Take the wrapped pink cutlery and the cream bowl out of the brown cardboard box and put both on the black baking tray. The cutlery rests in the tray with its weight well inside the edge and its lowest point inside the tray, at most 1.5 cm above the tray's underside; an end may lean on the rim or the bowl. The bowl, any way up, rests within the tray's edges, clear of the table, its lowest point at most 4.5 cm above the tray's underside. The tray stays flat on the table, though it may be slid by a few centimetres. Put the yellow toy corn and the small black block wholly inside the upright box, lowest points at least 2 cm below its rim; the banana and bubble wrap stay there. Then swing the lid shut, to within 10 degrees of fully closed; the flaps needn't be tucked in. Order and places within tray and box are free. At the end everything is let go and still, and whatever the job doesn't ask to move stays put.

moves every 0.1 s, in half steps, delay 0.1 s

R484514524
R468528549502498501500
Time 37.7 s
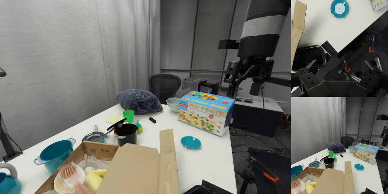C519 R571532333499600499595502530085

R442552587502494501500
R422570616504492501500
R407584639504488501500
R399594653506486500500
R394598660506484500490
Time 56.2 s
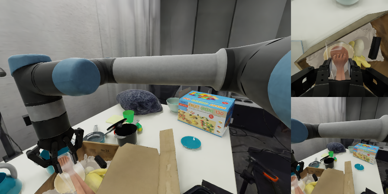C519 R437575314507600495560500580031

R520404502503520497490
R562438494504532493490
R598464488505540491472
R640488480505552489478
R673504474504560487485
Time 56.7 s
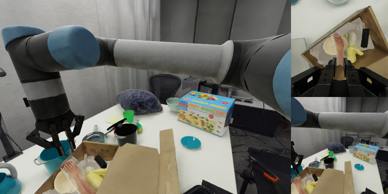C519 R442563315510599495569497572012

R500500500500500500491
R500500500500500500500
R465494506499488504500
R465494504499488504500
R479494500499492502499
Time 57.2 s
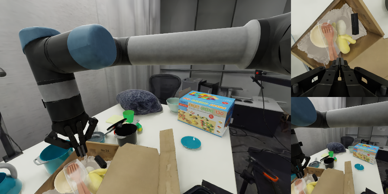C519 R451564314512599494577494564001

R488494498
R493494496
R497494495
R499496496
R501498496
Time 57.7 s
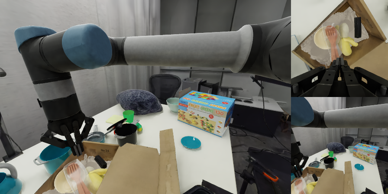C519 R449564314512599494575495566001

hold
hold
hold
hold
hold
hold
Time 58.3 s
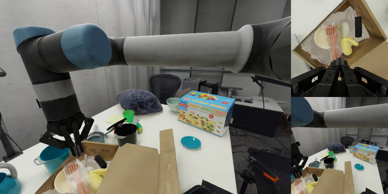C519 R449564314512599494575495566001

R501496502
R499496502
R499528489505494510526
R499562477511488520526
R500586466515484526540
R502600461516480530540
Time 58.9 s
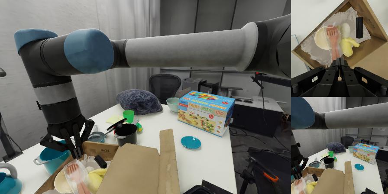C519 R449567313509600496574496567009

R502580467512484522532
R503556476508488515520
R502532486505494510508
R502516492503496505506
R501508496
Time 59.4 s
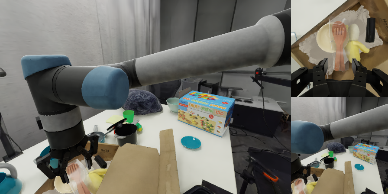C519 R449577309498600502569500572047

R501504498
hold
hold
hold
hold
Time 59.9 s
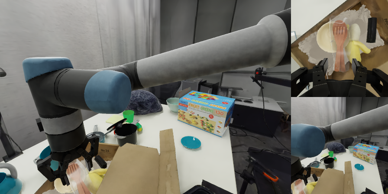C519 R449578308497600503568500573048

hold
R501530496
R504560493
R504580493
R504594493
R504594495
R503590497
R503570497
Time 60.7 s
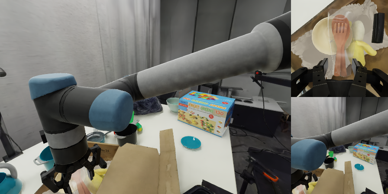C519 R449588307496600503568500573048

R502550499
R504538499499500498460
R504528499499500498460
R502520499499500498460
R502518499499500498460
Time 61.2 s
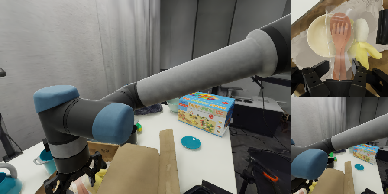C519 R449593307496600503568501573039

R502514501499500498468
R502510501501500498482
R502506501501500498492
R502502501500500500493
hold
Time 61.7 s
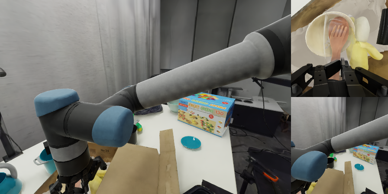C519 R450595307497600503568500573004

hold
hold
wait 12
R498474501500500500514
R498450501500500500512
R491416510500500500539
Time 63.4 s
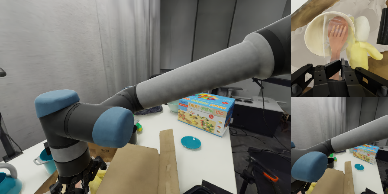C519 R450595307497600503568500573004

R483386516499500502539
R474376523501500502533
R470376529501500502532
R474402523501500502517
R481428519501500502505
